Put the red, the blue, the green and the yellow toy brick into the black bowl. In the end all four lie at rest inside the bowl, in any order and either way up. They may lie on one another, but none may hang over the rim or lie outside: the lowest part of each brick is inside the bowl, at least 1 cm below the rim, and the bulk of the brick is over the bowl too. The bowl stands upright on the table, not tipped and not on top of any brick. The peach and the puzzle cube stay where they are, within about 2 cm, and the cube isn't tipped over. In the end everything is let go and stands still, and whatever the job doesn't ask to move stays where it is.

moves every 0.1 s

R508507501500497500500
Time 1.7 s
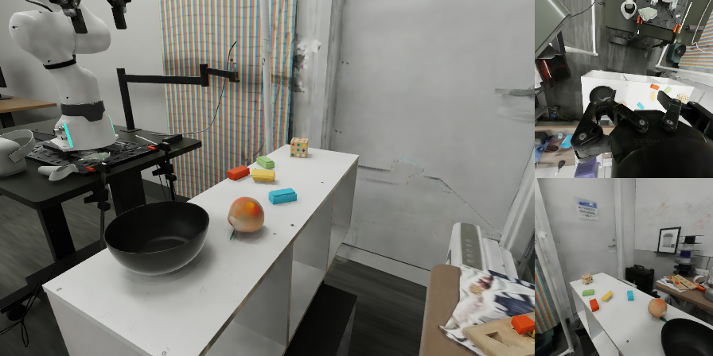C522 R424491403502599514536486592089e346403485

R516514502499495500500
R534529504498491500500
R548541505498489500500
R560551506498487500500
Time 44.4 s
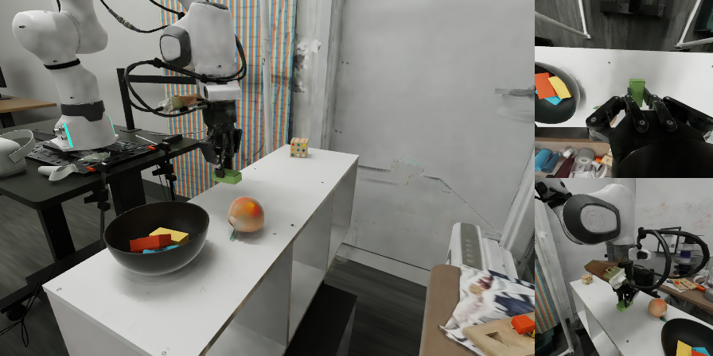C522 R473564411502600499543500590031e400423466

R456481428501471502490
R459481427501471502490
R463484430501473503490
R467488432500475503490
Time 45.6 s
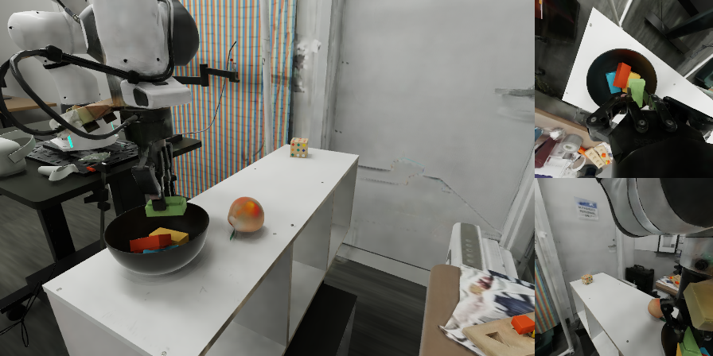C522 R453560368502600500495500600031e393428447

R497494503
R497494502
R497494502
R497495502
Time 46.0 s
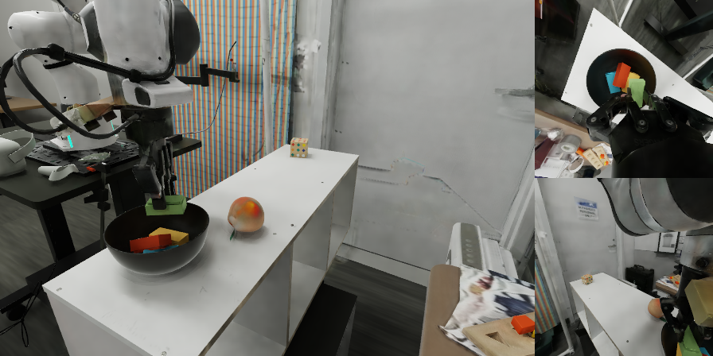C522 R453560369501600501494500600031e393428447

R497496502
R498496502
R498497502
R499497502
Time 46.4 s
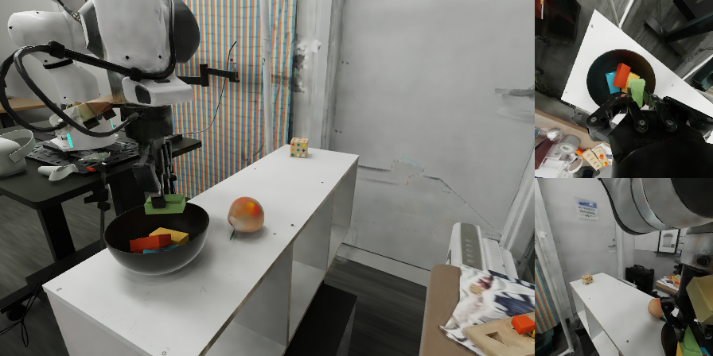C522 R453559369500600501493499600031e393428447

R499498502
R498499502
R498500502
R498501502
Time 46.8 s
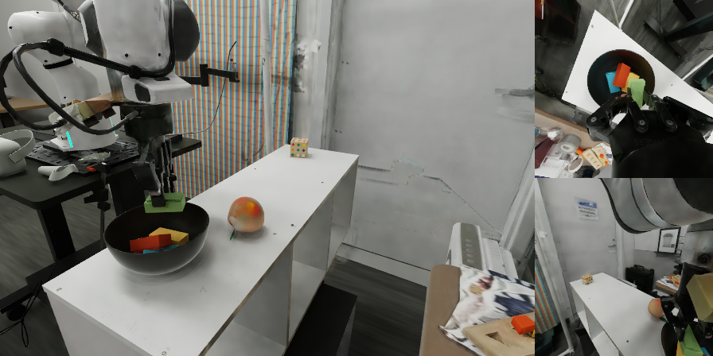C522 R453559369500600501494499600031e392428447

R499501502
hold
hold
hold
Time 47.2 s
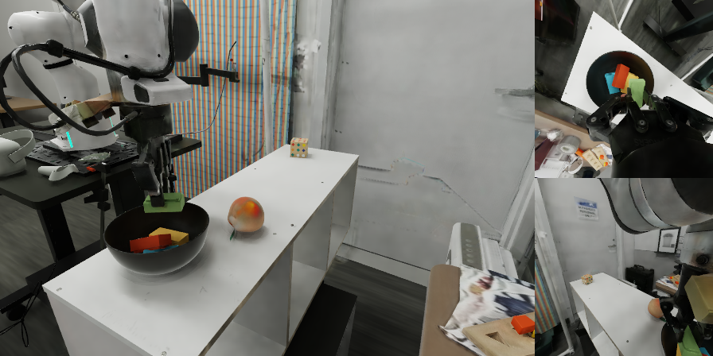C522 R452559369500600501494499600031e392427447

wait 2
R498508499499507500490
R496515499499514500490
R496522499499517500490
R497527497499517500490
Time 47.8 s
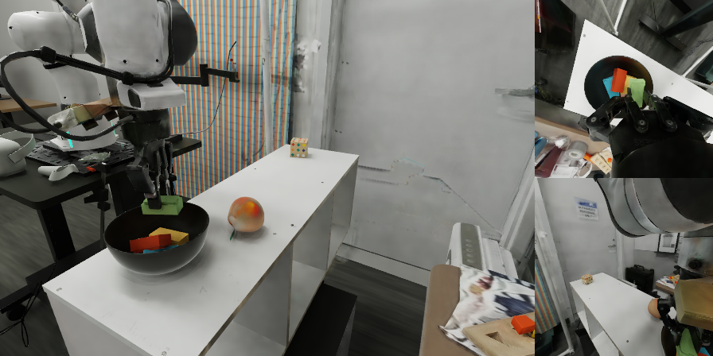C522 R450561370499600501506499600031e392428447

R500529496499512500490
R502528495499507499490
R504523494499504499490
R505518494499503499490
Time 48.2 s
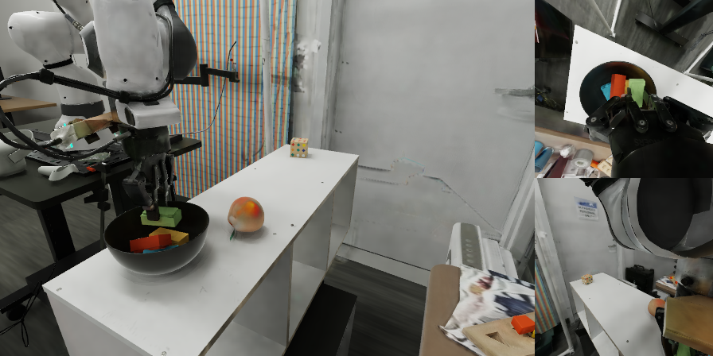C522 R449567371499600501514499599031e394430446

R505513494
R506509493
R506508493
R506508493
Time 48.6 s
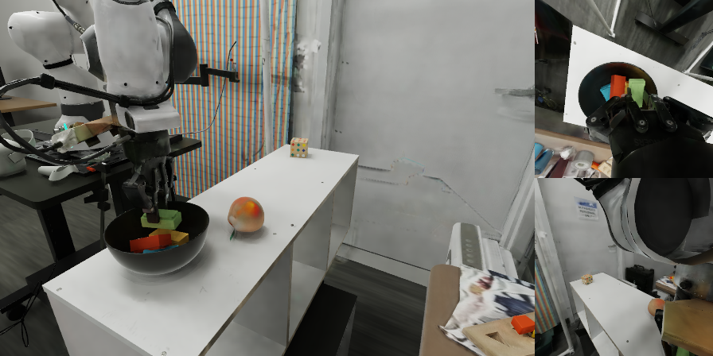C522 R449568371499600501514499599031e394430446

R506508493499501499514
R506508493499501499510
R505508494499500499510
R504506494499499499505
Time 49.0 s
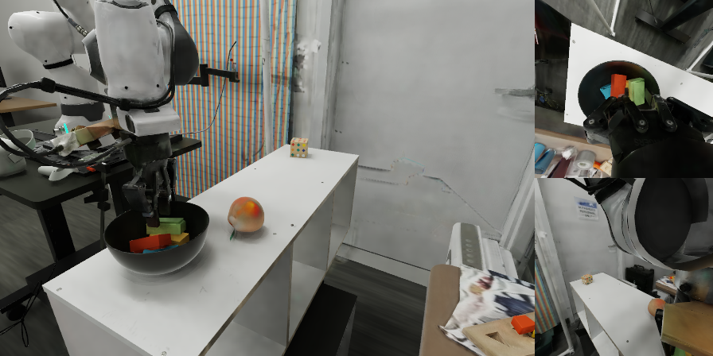C522 R450570370500600501516500599042e395431445

R503491496
R501476497
R500456498500499500510
R497441501501499500510
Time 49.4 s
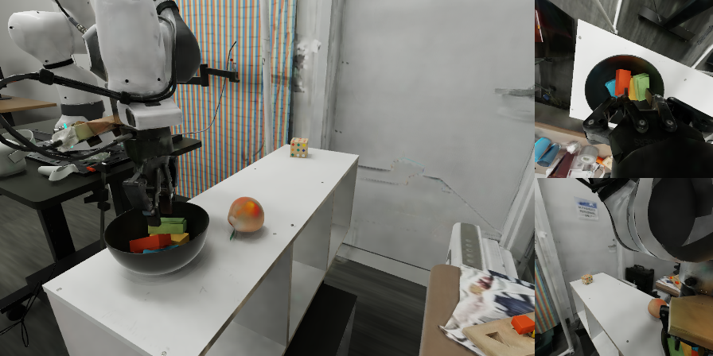C522 R452565367501600498516502599048e395431446

R493437504502499501530
R489439505502499501522
R486451505502498502536
R485461505502498503526
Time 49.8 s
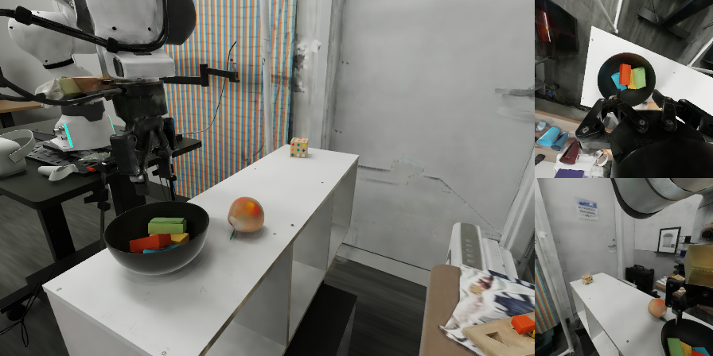C522 R452550365502600499517501599076e391425450

R486472505502498503517
R487479505502498503508
R489485506502498503500
R489489506501498503500
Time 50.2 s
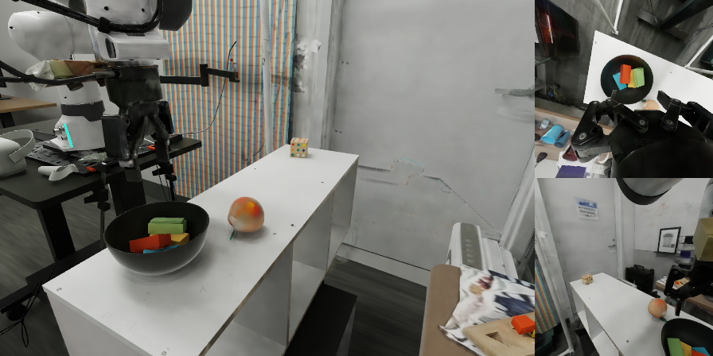C522 R451545365502600499517501599088e389423451

R490491506501498503500
R490492507501498502500
R490492507501498502500
R490492507501498502500
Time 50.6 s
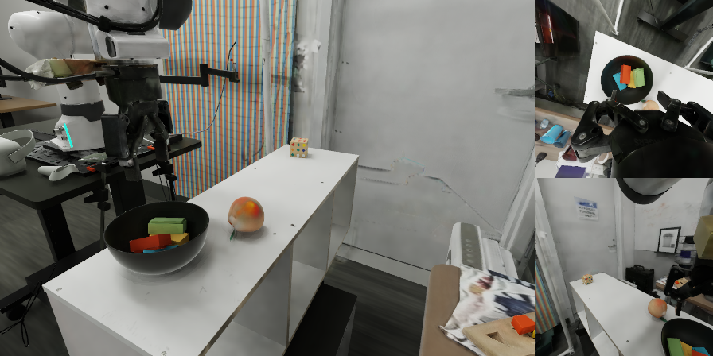C522 R451545365501600499516501599088e389422452

R491493507
R492495506
R494497504
R496500503
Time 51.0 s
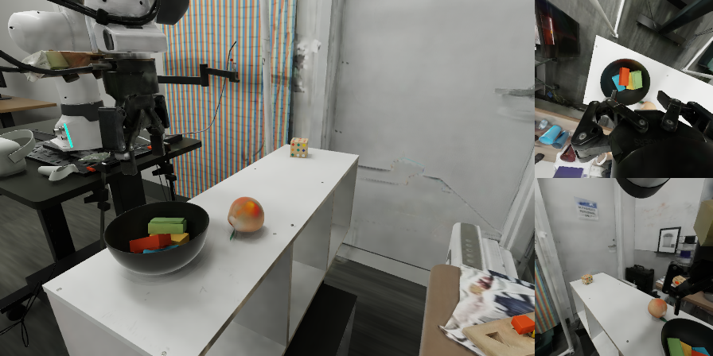C522 R449543366500600500515500599088e388421453

R498501501
hold
R502501499
R503501499
R503501499
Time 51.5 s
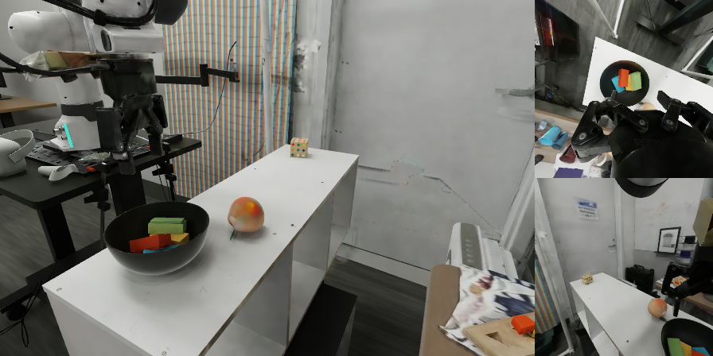C522 R448543367500600500515500599088e387421453

R502501498
R502500498
R502500498
R502500498
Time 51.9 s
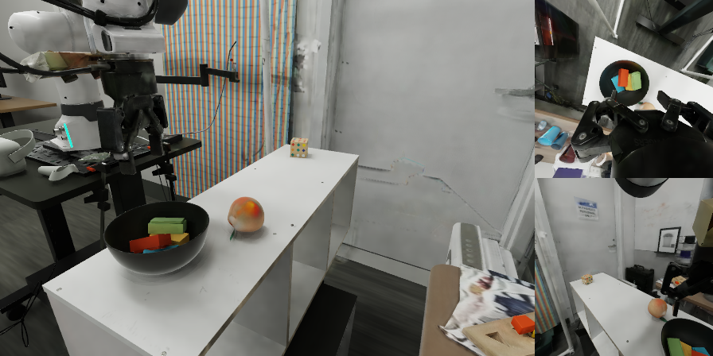C522 R448543367500600500515500599088e387421453

R502500498
R502500498
R501500498
R501500498
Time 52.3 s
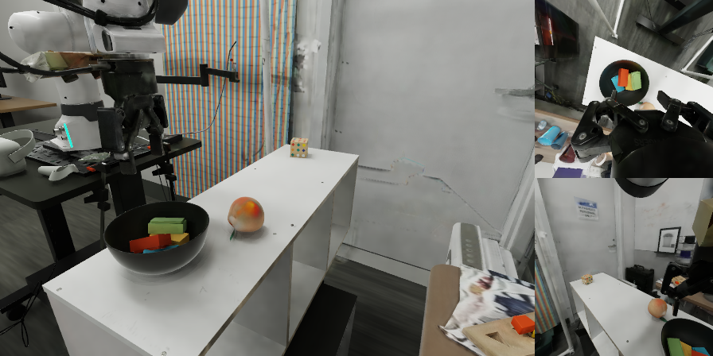C522 R448543367500600500515500599088e387421453

R501501498
R501501498
R501501498
hold
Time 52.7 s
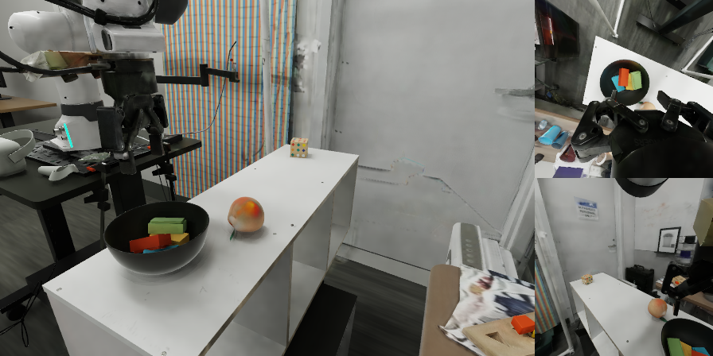C522 R449543367500600500515500599088e387421453

done
